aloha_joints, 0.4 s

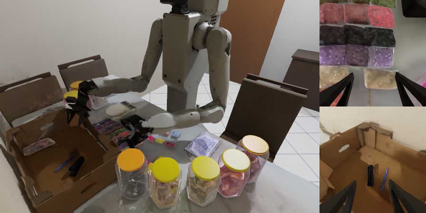R joints -23 -6 2 86 15 -43 42, 766 -152 238, 73 47 -50, 54 -84 0, 58. L joints 17 19 -32 -87 -36 25 80, 526 30 27, -4 -47 -88, -100 3 3, 78. Camera 1000 658 828, -62 -55 -57, -67 75 0
[0.298, 0.339, -0.551, -1.513, -0.620, 0.436, 1.395, 0.87, -0.402, -0.102, 0.034, 1.497, 0.255, -0.750, 0.739, 0.65]

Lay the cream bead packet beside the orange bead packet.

[0.301, 0.339, -0.542, -1.522, -0.615, 0.437, 1.387, 0.88, -0.402, -0.102, 0.034, 1.497, 0.255, -0.750, 0.739, 0.66]
